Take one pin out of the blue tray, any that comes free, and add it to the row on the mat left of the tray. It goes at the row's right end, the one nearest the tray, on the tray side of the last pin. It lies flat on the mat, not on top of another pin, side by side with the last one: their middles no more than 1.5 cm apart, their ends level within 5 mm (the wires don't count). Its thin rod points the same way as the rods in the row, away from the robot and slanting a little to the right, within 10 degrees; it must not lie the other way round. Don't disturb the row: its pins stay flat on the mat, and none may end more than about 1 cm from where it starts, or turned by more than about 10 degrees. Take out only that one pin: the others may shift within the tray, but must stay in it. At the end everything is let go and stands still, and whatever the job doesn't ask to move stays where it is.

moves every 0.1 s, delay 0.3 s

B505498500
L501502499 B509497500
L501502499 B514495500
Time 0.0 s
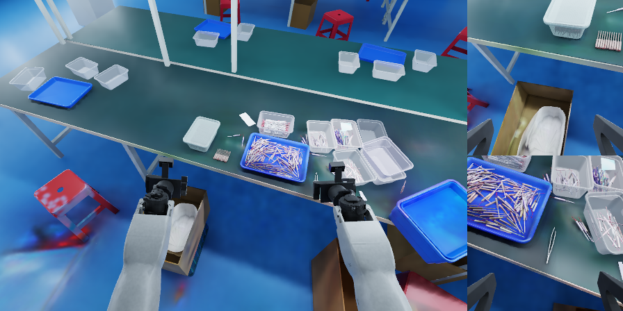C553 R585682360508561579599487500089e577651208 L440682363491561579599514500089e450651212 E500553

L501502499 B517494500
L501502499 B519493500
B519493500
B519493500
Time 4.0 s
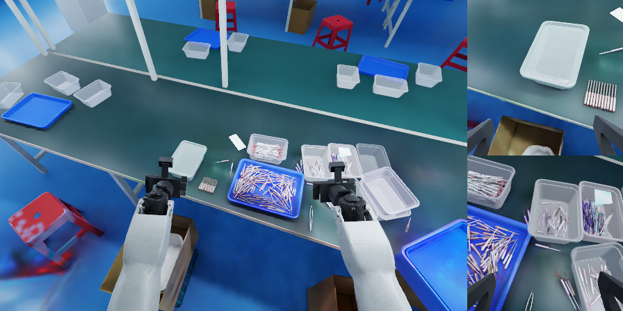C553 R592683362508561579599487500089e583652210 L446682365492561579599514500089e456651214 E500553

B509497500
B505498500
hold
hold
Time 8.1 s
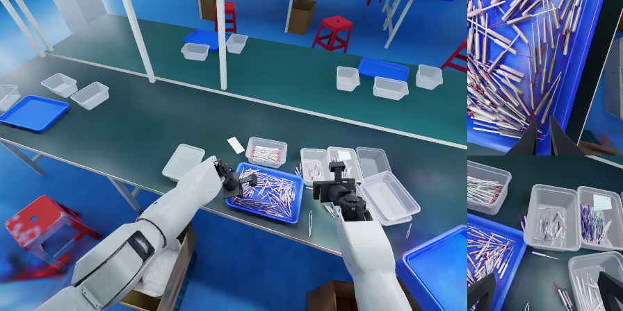C552 R587683361508561579599487500089e578652210 L509717364543590500499500400011e441632272 E500553

L506511506500496500500
L511519510500492500500
L517521509500492500500
L518513505500495499500
L510511503
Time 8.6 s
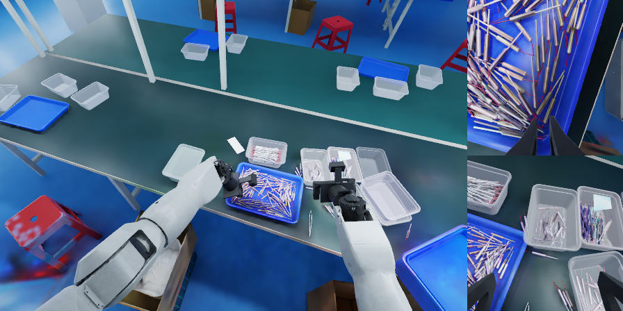C552 R587683361508561579599487500089e578652210 L508719366542591501502500400011e443632272 E500553

L503511503
L497511502
L499509501
L501507501
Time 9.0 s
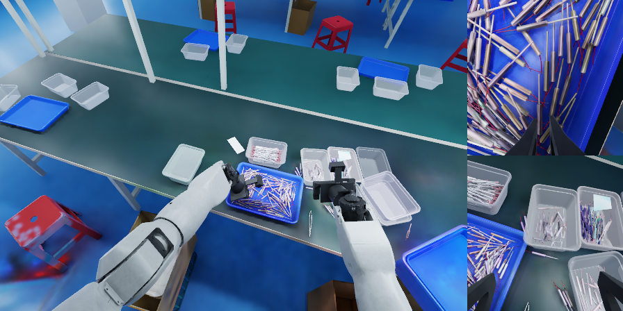C552 R587683361508561579599487500089e578652210 L514725367542590504508500400011e452632273 E500553

L503506502
L503506502
L502507502
L501504501
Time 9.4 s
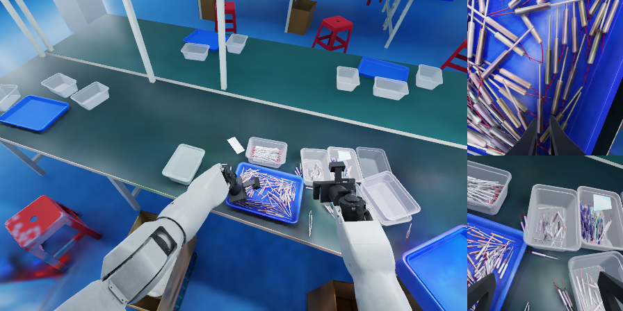C552 R587683361508561579599487500089e578652210 L512729367542591504509500400011e453632274 E500553

hold
hold
hold
hold
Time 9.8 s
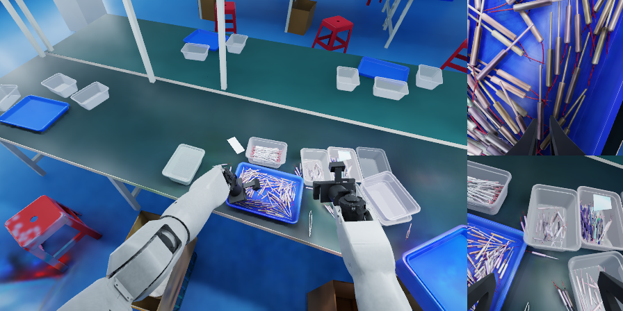C552 R587683361508561579599487500089e578652210 L513732367542591504509500400011e456632275 E500553

L502502501
L504505502
L505505502
L504504501
L502506500
L500507500
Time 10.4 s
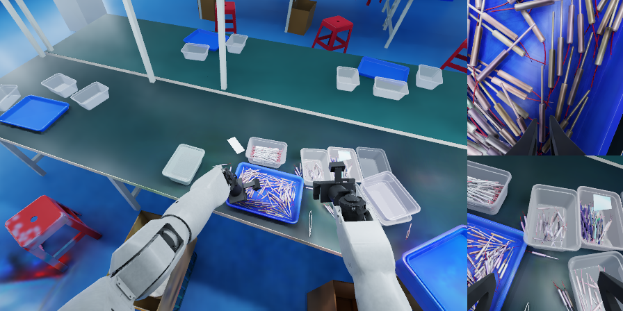C552 R587683361508561579599487500089e578652210 L513733368542591504509500400011e457631276 E500553

L500504500
hold
hold
hold
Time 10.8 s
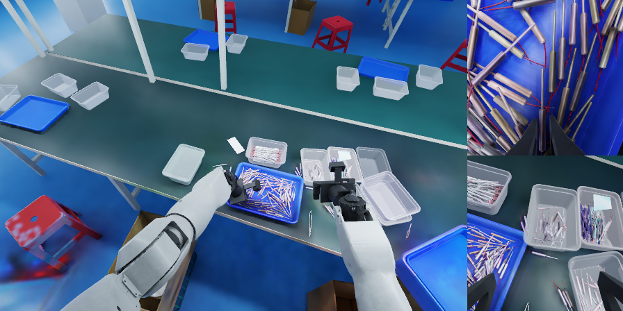C552 R587683361508561579599487500089e578652210 L514735368542590504509500400011e460630277 E500553

hold
L500501500500500500489
L500501500500500500489
hold
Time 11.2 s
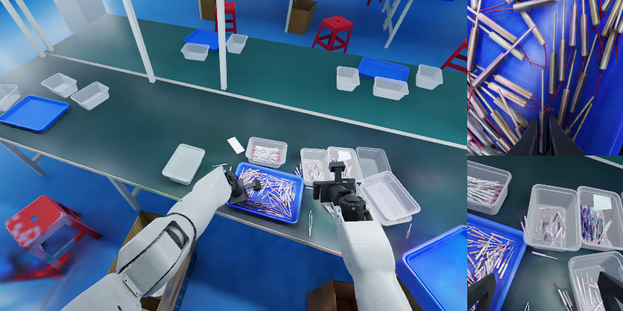C552 R587683361508561579599487500089e578652210 L514735368543590504509500400011e461630277 E500553

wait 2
L500490500
L500480500
L499474501500492500496
L493477501500483501496
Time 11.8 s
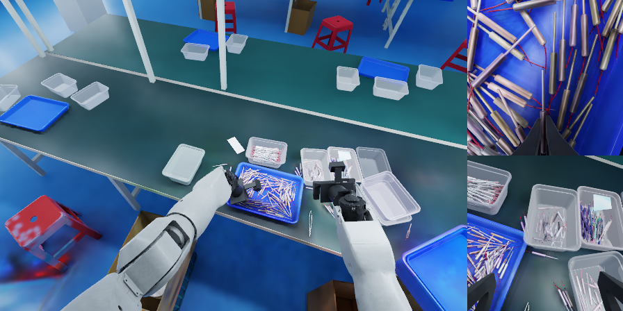C552 R587683361508561579599487500089e578652210 L514734368543590504509500400004e460631276 E500553

L488481498499480500496
L487485494499481500496
L482491497499480500496
L477494500499480500496
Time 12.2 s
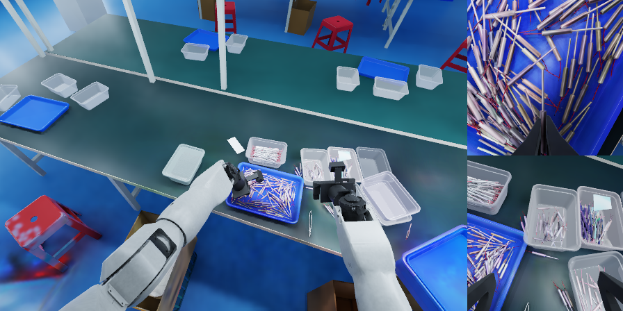C552 R587683361508561579599487500089e578652210 L515723371541590511523502403004e453634272 E500553

L474500500499480500496
L474503499499480500496
L475505498499480500496
L477505498499480499496
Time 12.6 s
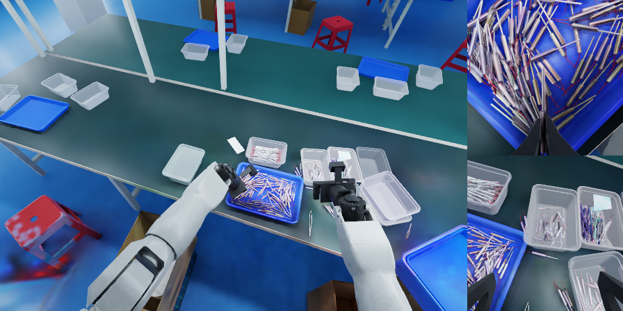C552 R587683361508561579599487500089e578652210 L507718372536590522550501413004e448638263 E500553

L480504499499481499496
L482504499499481499496
L483508499499481499496
L485513499499480499496
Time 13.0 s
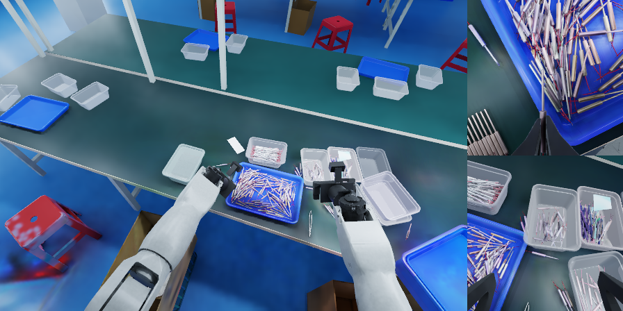C552 R587683361508561579599487500089e578652210 L496718374529590532571502429004e448642257 E500553

L493521497499480498496
L501525496498482498496
L508519494498490498496
L506513497499497498496
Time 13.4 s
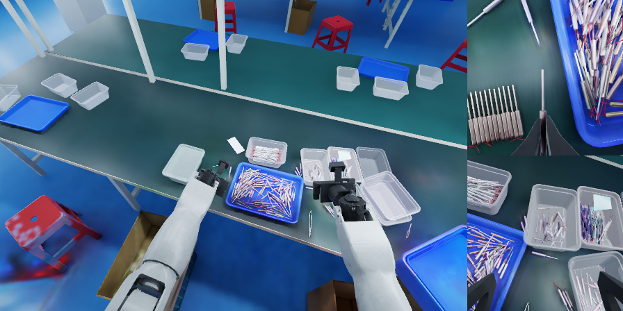C552 R587683361508561579599487500089e578652210 L485721376517590540590503456004e456645251 E500553

L497510502
L486510503
L487507504
L492505503
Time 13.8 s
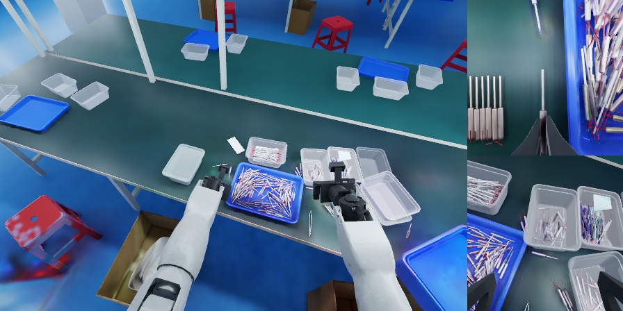C552 R587683361508561579599487500089e578652210 L487728374514590540594500467004e465645250 E500553

L494505502
L494506502
L495504501
L495503502
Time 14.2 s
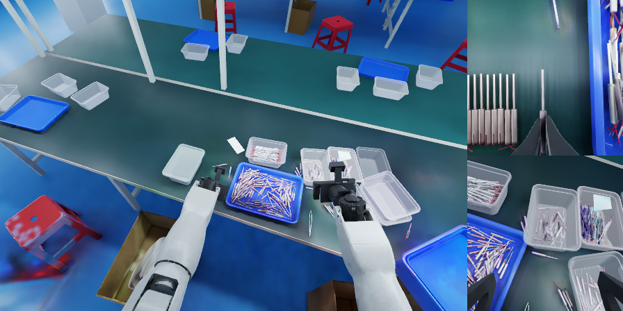C552 R587683361508561579599487500089e578652210 L483731376513590541595501468004e464644252 E500553

L495504502
L496503502
L496501500
L497500500
